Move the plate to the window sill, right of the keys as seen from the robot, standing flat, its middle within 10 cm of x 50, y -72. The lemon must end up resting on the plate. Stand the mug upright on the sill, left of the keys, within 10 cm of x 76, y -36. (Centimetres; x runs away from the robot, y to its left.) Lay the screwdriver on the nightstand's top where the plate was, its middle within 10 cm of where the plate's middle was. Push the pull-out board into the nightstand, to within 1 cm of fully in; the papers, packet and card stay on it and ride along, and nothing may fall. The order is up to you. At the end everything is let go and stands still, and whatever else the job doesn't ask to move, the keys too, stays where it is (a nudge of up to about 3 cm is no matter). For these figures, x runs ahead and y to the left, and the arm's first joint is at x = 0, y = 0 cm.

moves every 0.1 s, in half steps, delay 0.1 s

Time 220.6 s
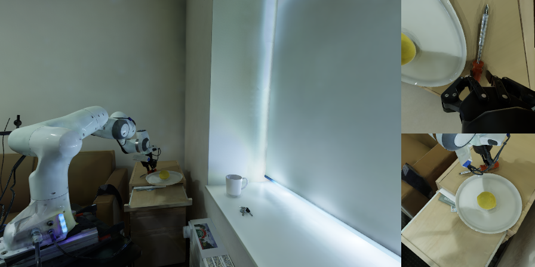C507 R401621631510596527408499538044e382520502

R500506500
R503506500
R503506500
R503506500
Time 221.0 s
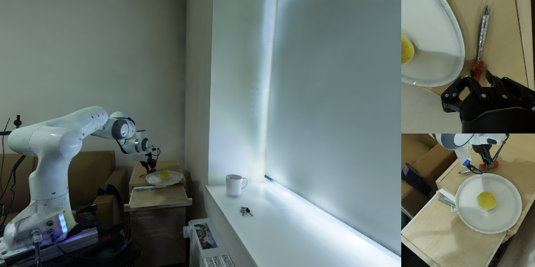C507 R401621631510596527407499538044e381520502

R501506498
R500504500
hold
hold
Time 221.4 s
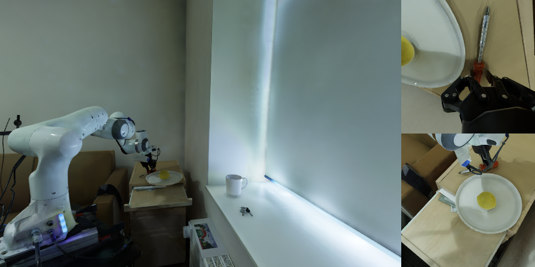C507 R401622630511596527408499539044e381520502

hold
hold
hold
hold
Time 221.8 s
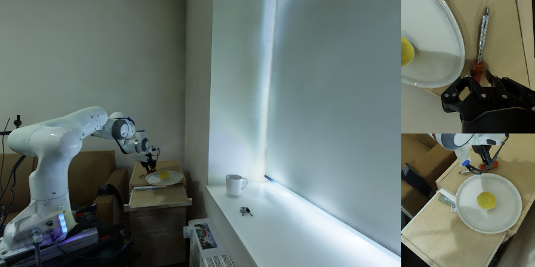C507 R401622630511596527408500539044e381520502

hold
hold
hold
hold
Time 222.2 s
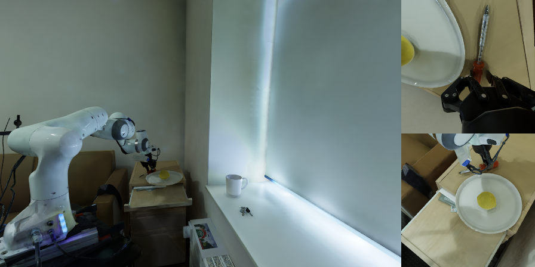C507 R401622631511596527408500539044e381521502

R496474492
R494448485
R491412458499510504500
R486382429498518509500
R489394382496542517495
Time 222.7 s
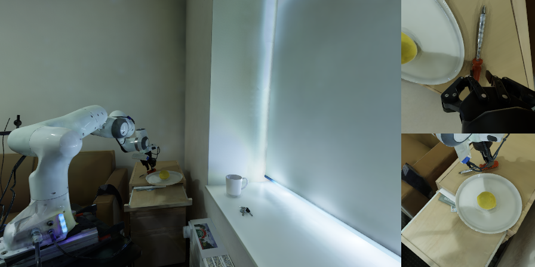C507 R401619631511596527408499540044e381519502

R495416340494560526495
R501450308492574532493
R502472288492582535500
R500482284492586538494
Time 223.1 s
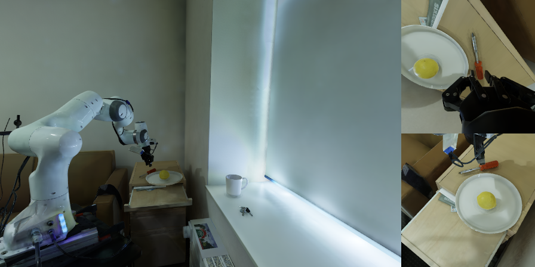C507 R401606618508597523425491565036e382495496

R496482283493588536500
R495476287493588536492
R492472291495588535500
R493472296496588533494
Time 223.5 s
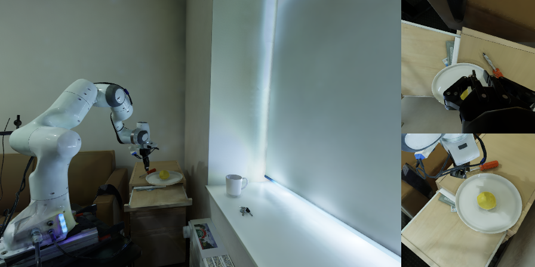C507 R403607593499599517462484591028e384479487

R493472299496588533500
R494476305496588533494
R494480310496588533500
R496484317494588532494
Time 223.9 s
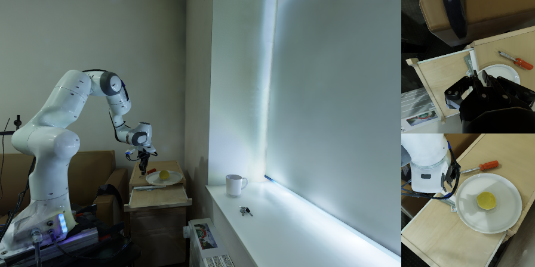C507 R404606573490598515502485599023e385468477

R498488324493588530500
R500492331491588529494
R502496338491590529500
R506500343488590529494
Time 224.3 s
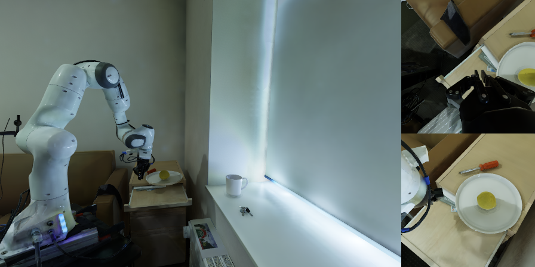C507 R405607549478596518552496586014e387460467

R509502346488588529500
R510506350487588528495
R509508354486588530500
R508510356484588531495
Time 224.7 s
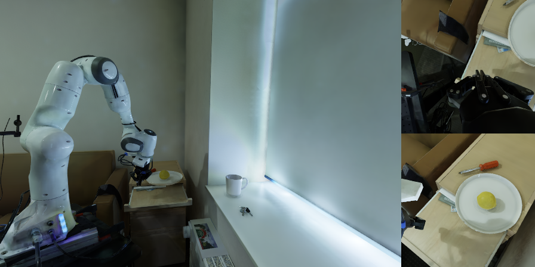C507 R408610531471593524583511555009e390457460

R506512359486586533500
R504512360486586535495
R506514362486586535500
R504544376487578531500
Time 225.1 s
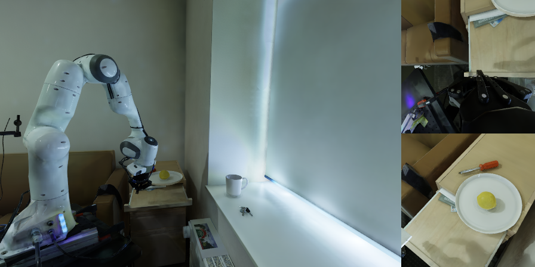C507 R411614517468590530594527520004e393456457

R500576393488568527500
R492606428490544518500
R483632457492522509500
R483622489495508503490
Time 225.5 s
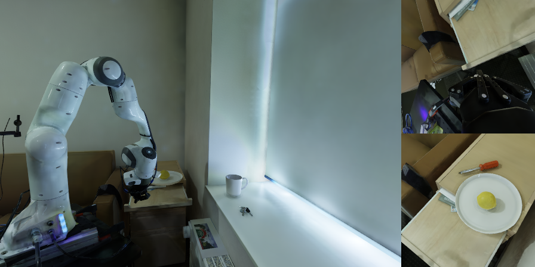C507 R413623504467586538589542483002e401460457

R486606507
R487572518494500498498
R487542525494500495500
R483520530494500495500
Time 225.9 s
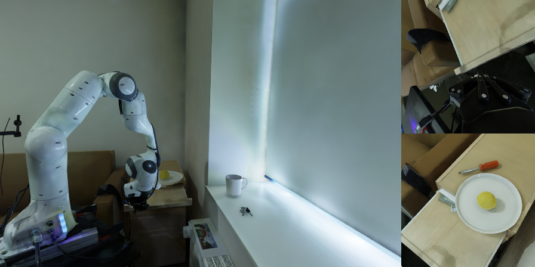C507 R411637507465585539587545481000e410472465

R482508532492500494500
R474500562494502495500
R467500590495502496500
R461500616495502496500
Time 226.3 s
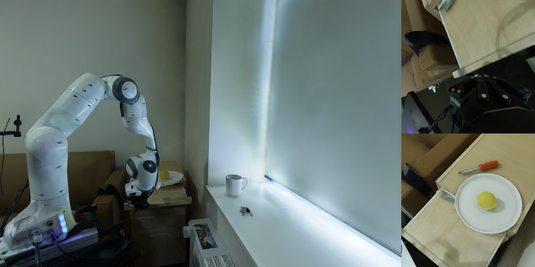C507 R410639515466586538588544482000e409475469

R457500633494504498500
R454500639494504498500
R454500639
R457502633
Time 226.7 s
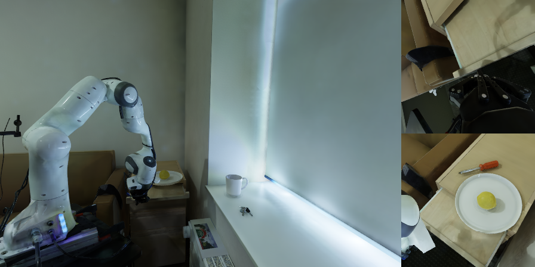C507 R405639531466586538588543481000e406478475

R461504629
R469506609
R474506593
R480508571
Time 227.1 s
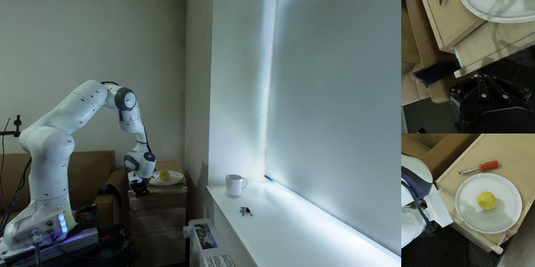C507 R399638554466586538588543481000e400483483

R487508557
R491508542
R493508533
R495508525
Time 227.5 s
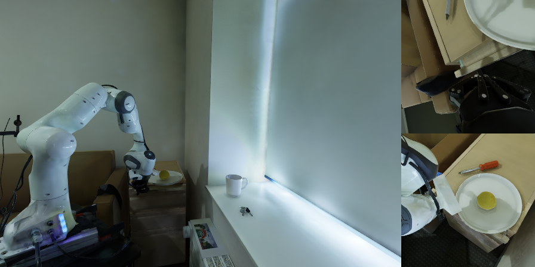C507 R396638564465586538588544481000e397486486

R497506519
R498506514
R498504514
R498504514
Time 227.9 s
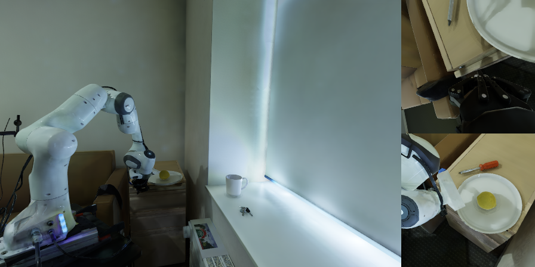C507 R395638568466586538588543481000e395488488

R498504514
R498502512
R498502512
R498500512
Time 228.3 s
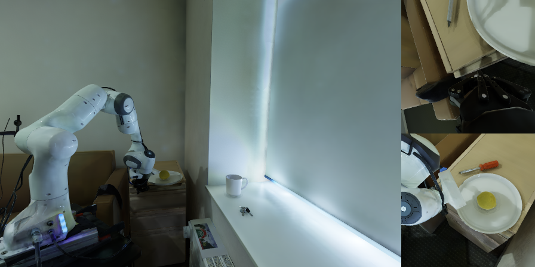C507 R395639569466587537588543480000e394488489

R498500512
R498498512
R498498512
R498498512
R498498512
R504490485502504501500
R510482456503506505500
R528468417507514516514
R545454374511520525505
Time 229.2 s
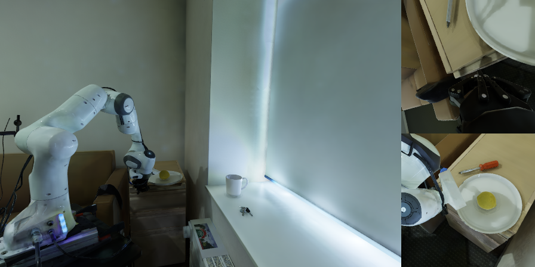C507 R395639569466586538587544479002e396488488

R567440360515526538517
R582426368517532548509
R584424399521536554529
R580428423521538556519
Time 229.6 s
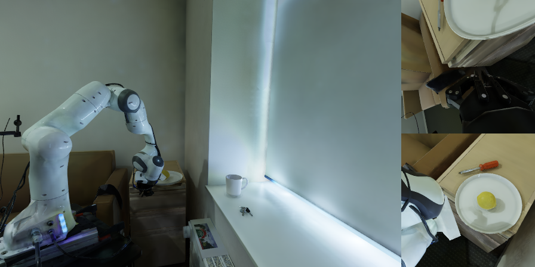C507 R407635555456575549573562471019e408484478

R573440446522538555531
R568450465522540555522
R565464484525540552522
R570476501527544551513
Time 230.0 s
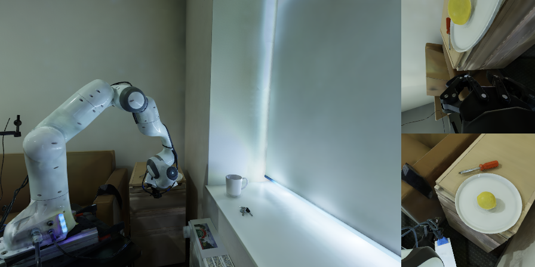C507 R419626549448557564551581470048e420484467

R573488519533546548514
R575496529537548546507
R573500540541548542505
R572504547543550536500
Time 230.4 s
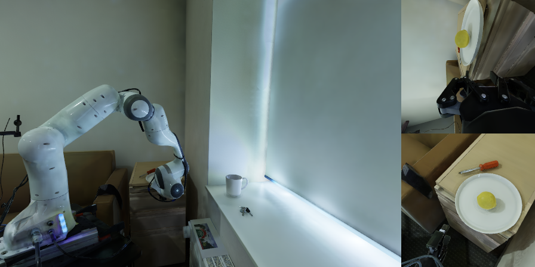C507 R433621552455529584520595478066e430494459

R564506548541546529500
R555506543536540522500
R535506529524528515500
R520504517514516509500
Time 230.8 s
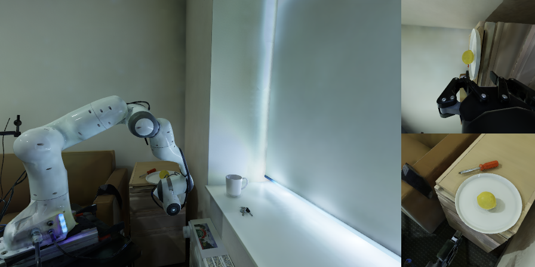C507 R442621558471505596502600495065e438507455

R506500508505510504500
R500496503502506501500
R497496500
R494496498
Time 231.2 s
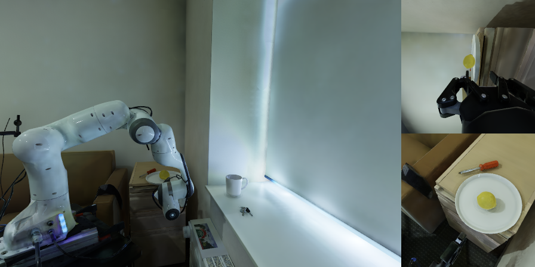C507 R445622560475500597500600500065e439512454

R494500495
R492502494
R492504491
R495504493
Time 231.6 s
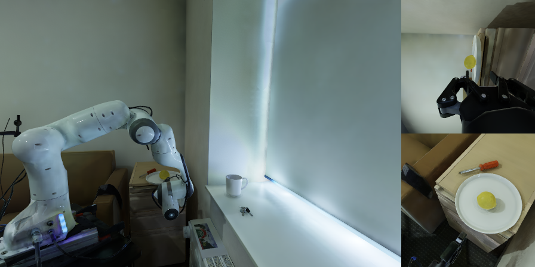C507 R444621560476499597499600501065e439512453

R497502497
hold
hold
hold
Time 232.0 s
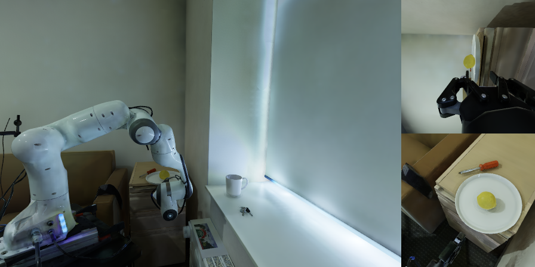C507 R444622559477500597499600500065e439512452

hold
hold
hold
hold
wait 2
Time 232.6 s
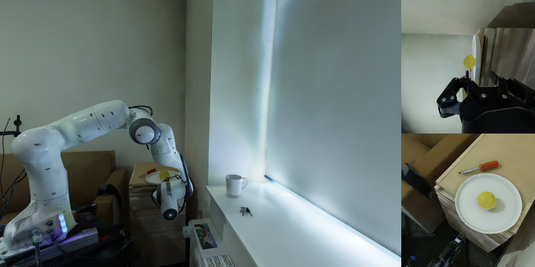C507 R444622560477500597500600500065e439512452

R497502497
R496502499
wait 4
R496502517
R493502536
R489502561
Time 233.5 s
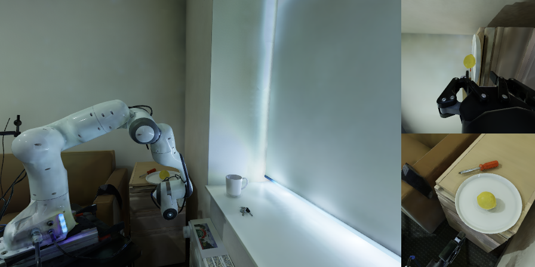C507 R443622560477500597500600500065e439511453

R485500581
R485502589
R488504589
R494510576
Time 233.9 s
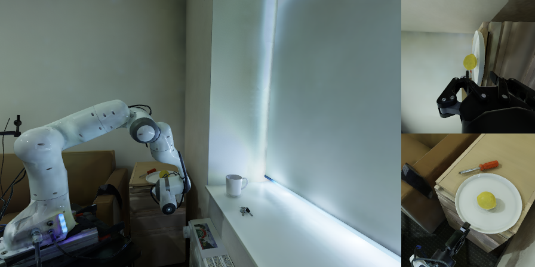C507 R440620570476502597501600498065e437511458

R500514562
R508516540502504504500
R514518524503504505500
R517518514503504505500
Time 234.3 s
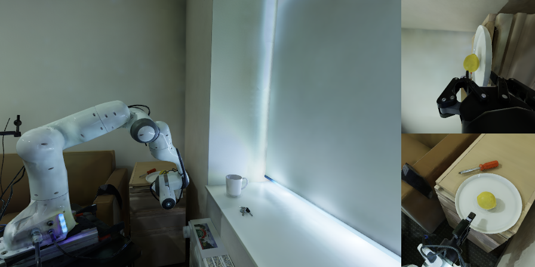C507 R437620577475503597502600498065e435512462

R518516510503504505500
R517514511503504505460
R515514510503504505460
R514512509505504504460
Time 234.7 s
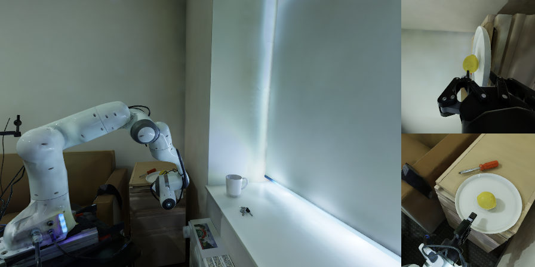C507 R438620578475503597502600498062e435513463

R511508506503502503460
R506504502502502501460
R503500500502500501469
R500492500503498500479
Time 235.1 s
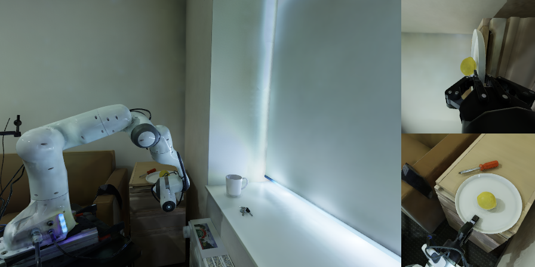C507 R439623579477501597500600498020e435517462

R498490499503498500480
R498490499501498498480
R497490500503498500480
R497490500
R497490500
R497490500
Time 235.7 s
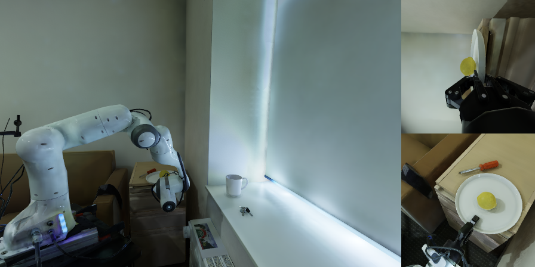C507 R440623579477501597500600499020e435517462

R497490500
R497480500
R499468502
R499452502
R497438500
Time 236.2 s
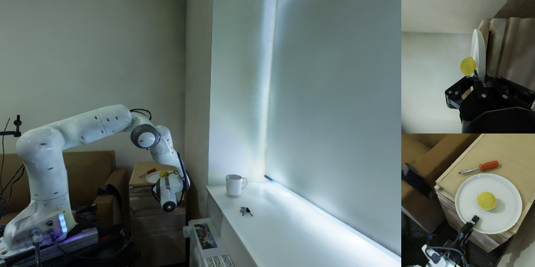C507 R440623579477501597500600499020e436517462

R497426500
R495418496
R494432495
R491446492
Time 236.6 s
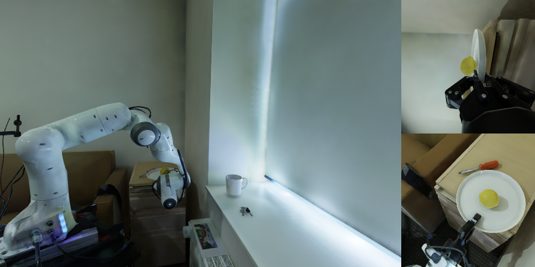C507 R440617580477499597500600500020e436514461

R491462492
R491472492
R492474494
R494474495
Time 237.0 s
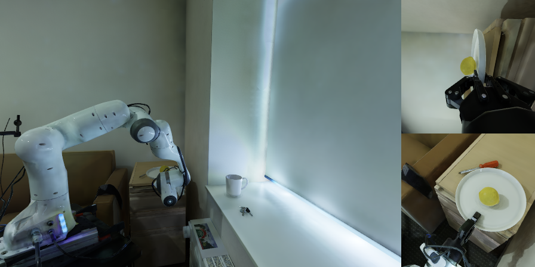C507 R440615579476500597500600500020e435510460

R497474497
R501478498
R503484500
R503494500
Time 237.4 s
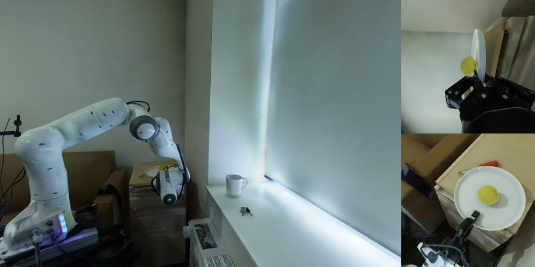C507 R439612579476500597500600500020e435508460

hold
R502506501
R502506501
R503506503
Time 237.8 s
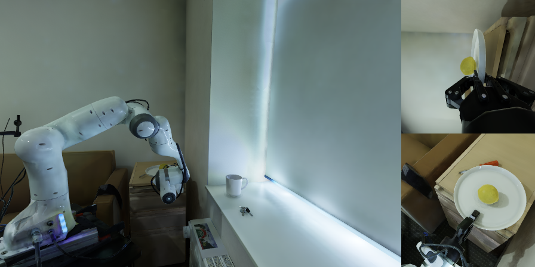C507 R439611579476501597500600499020e435506459

R503506503
R508502481500502500490
R513498459500504500490
R523490425500508500490
R528480398501510498490
R531468372503512497490
R531458357503514497490
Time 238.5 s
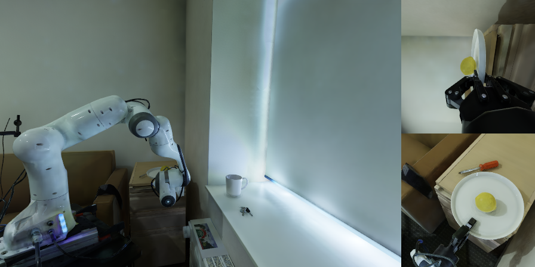C507 R443612570480502598498600498020e437504455

R527454348501514496490
R523452347502512494490
R519450349502512494490
R515448351502510494490
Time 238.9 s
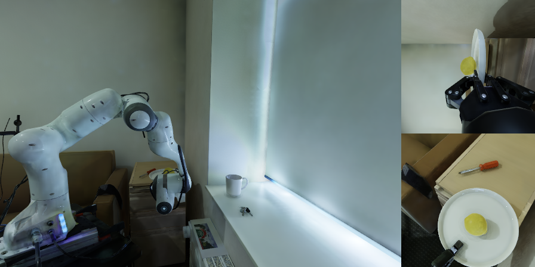C507 R451609549490502600497600498020e438497443

R511450353502508494490
R511448353502508494490
R514450355502508494490
R517450355504510495490
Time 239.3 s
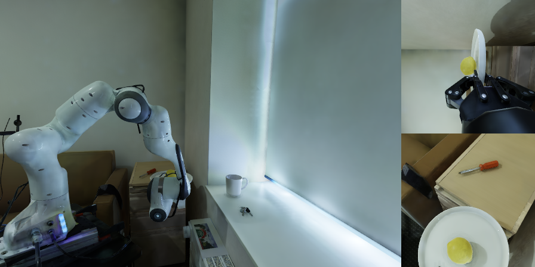C507 R456605527499502600498600498020e438489432

R518452356504510495490
R520454358504512495490
R523456360502514494490
R526458360502516494490
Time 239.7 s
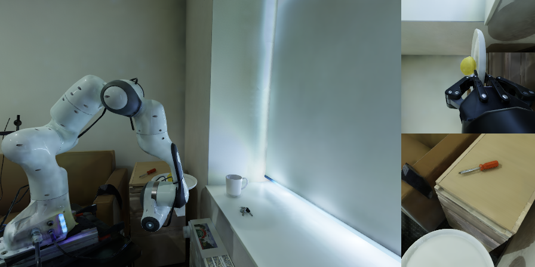C507 R462602505508503600497600498020e435484422

R527460361502518494490
R529462362502518494490
R531464362503520497490
R533466363503520497490
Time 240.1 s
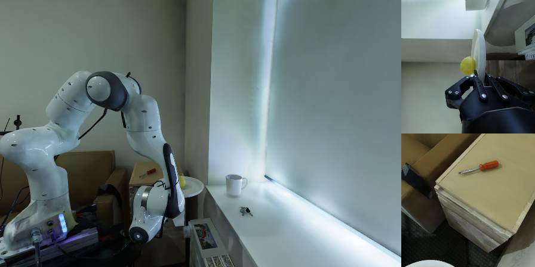C507 R469600484521503598498600497020e433480413

R537468365503522497490
R539470366503524497490
R542472366504526498490
R543472367504528498490
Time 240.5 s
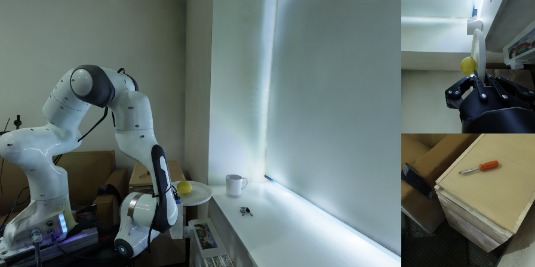C507 R476599463536504593498600497020e430479404

R549476366504530498490
R556478364503532500490
R563480365503534500490
R566482365503534500490
